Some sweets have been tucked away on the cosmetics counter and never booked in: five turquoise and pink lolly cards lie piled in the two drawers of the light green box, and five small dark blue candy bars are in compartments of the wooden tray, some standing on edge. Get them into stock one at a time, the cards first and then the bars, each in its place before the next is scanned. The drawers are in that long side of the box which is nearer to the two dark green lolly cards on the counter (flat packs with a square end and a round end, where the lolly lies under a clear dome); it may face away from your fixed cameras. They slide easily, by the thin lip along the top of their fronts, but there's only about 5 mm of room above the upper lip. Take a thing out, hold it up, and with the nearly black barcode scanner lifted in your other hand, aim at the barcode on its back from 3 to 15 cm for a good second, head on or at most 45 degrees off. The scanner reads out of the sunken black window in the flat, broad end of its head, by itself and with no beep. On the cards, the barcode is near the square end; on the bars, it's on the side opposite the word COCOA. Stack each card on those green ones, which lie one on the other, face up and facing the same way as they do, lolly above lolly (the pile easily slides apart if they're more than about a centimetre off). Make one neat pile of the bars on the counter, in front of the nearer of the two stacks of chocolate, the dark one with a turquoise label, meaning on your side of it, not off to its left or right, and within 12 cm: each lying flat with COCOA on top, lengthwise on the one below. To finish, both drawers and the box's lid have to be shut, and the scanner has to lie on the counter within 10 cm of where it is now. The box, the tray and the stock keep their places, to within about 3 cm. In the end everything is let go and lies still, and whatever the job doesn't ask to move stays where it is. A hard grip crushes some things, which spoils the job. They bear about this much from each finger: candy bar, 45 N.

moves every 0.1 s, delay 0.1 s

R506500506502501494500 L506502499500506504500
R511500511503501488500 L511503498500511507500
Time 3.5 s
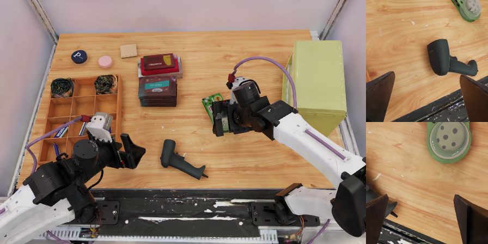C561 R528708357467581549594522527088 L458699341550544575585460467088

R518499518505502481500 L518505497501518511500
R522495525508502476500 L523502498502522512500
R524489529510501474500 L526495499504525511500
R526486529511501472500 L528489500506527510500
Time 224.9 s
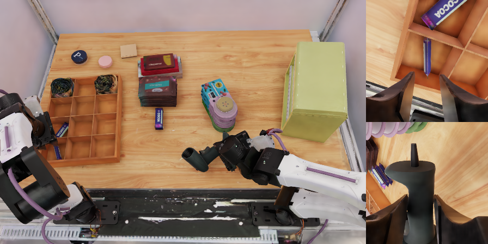C561 R522718346485570570543568441035 L384721350488594532592498540034

L498534504
L497529506
L496517507
L496509507
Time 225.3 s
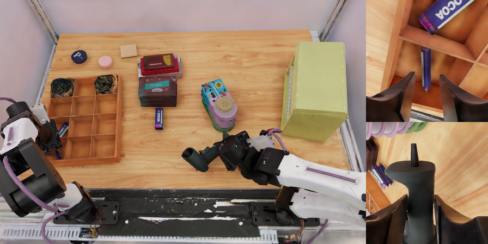C561 R522718346485570570543568441035 L385731349489594531592498540034

L497504505
L499503503
L501504501
L501504500
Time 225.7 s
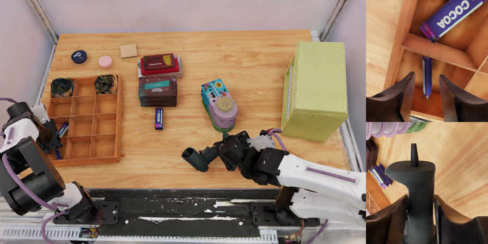C561 R522718346485570570543568441035 L384731351487594533592498540034

L501504499499499499475
L501502499499499500475
L501501500500499500483
hold
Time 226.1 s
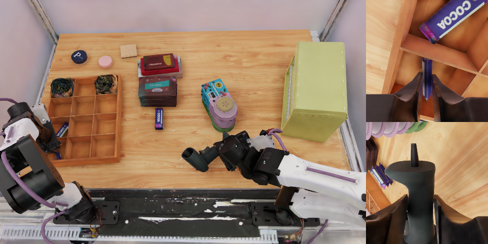C561 R522718346485570570543568441035 L384732351488594532591498541013

hold
hold
L500483498
L500465498
L500446498
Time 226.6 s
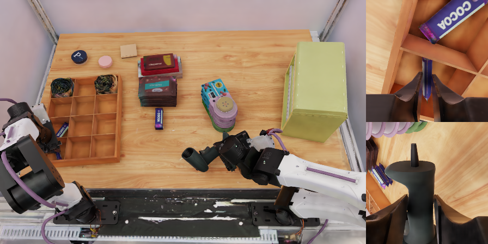C561 R522718346485570570543568441035 L385731350489594531591497541013

L498430501
L514441499502502498490
L532460491501504493490
L548477485499506488490
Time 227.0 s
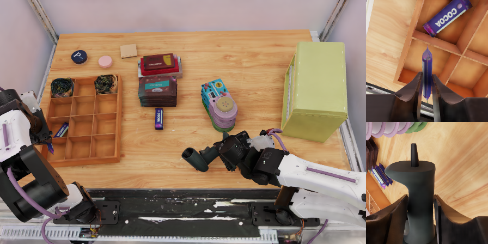C561 R522718346485570570543568441035 L385714352487593535591497540013

L554483488501507486490
L555486492503507486490
L556488494504506486490
L544493493502504489490
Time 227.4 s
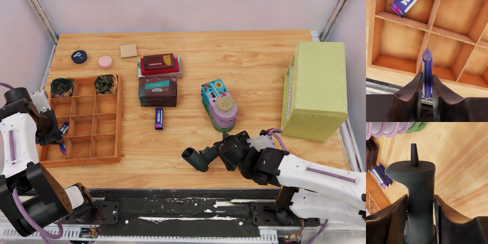C561 R522718346485570570543568441035 L400711350500593537594487533012

L543494493501504488490
L544494494501504488490
L551494494502505487490
L542494494502504490490
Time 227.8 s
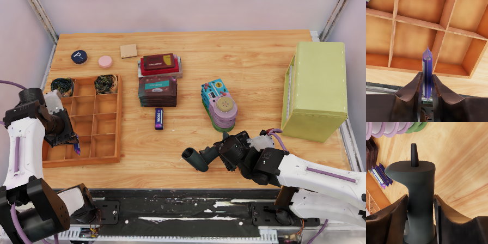C561 R522718346485570570543568441035 L412710350510592538594478527012

L541494493502503489490
L542496494502503489490
L550498493502505488490
L540497496502504490490
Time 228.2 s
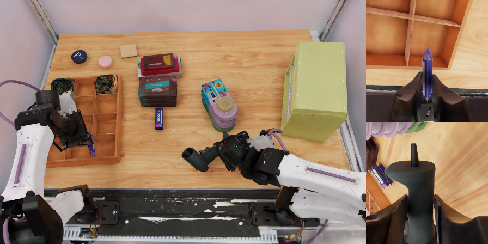C561 R522718346485570570543568441035 L425711348519590538593471522012

L538497499503502490490
L539499501504502489490
L546503500504503489490
L538500501504503490490
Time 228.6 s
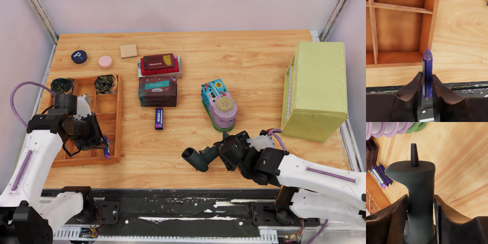C561 R522718346485570570543568441035 L436713346528588537591463517012

L537500504504502490490
L538502505505502489490
L545506503505504488490
L537503503504503490490
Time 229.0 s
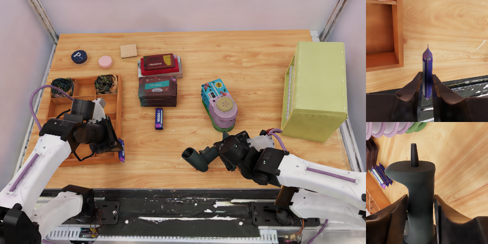C561 R522718346485570570543568441035 L448716344537586536589457513012

L536502506505502489490
L539504508505502488490
L545510505504504487490
L537507505503504489490
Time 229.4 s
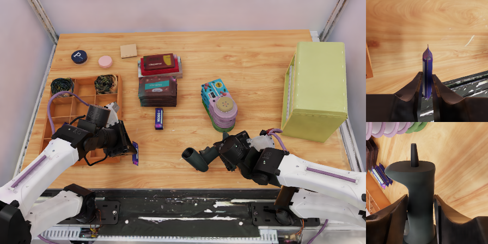C561 R522718346485570570543568441035 L458720343545582535586450509012

L536507509504503488490
L537509511506503487490
L539514508505504487490
L532516506505504489490
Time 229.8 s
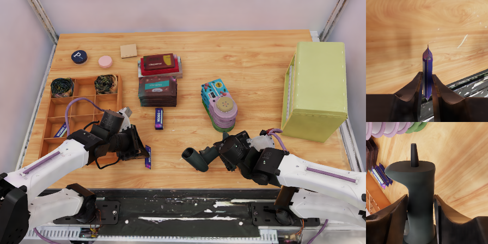C561 R522718346485570570543568441035 L467728342551579533583444507012

L524513511506502490490
L517510513507501492490
L513511511506502493490
L508508507505502496490
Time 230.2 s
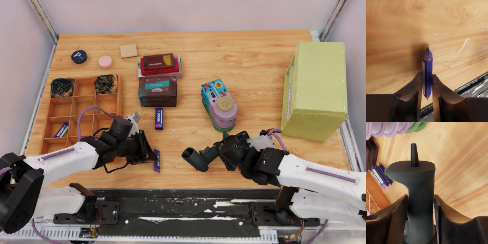C561 R522718346485570570543568441035 L473733344558574534578437504013

L503508503503501499490
L498508499
L496508498500501503490
L496508498500501504490
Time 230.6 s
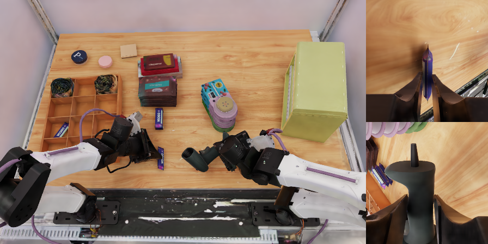C561 R522718346485570570543568441035 L474733345561570536575434503012

L496508498500501504490
L495507498500501504522
L495507497500501504522
L494507497500501504520
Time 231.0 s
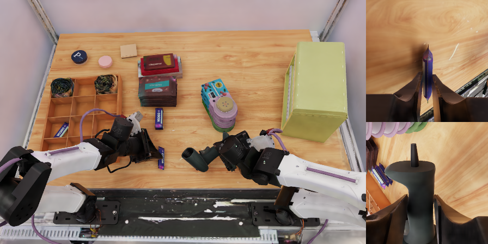C561 R522718346485570570543568441035 L474734345561571536575434502031

L496504498500501503500
L495504498499500504500
L495504498499500503500
L496504498499500503500
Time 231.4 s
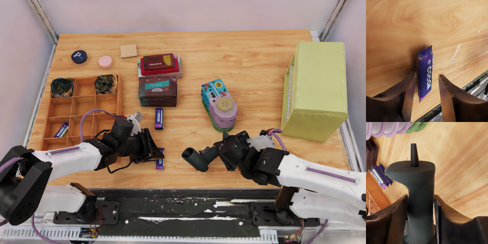C561 R522718346485570570543568441035 L474733345561570536575434502032

L490502497499500503500
L484499497499500504500
L479494497499500504500
L477490496499500503500
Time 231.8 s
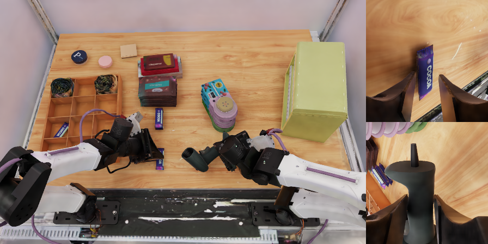C561 R522718346485570570543568441035 L472733345559572536577436501032

L483482497499501502517
L490475498500501502517
L500476500501502508512
L505480503502501514500
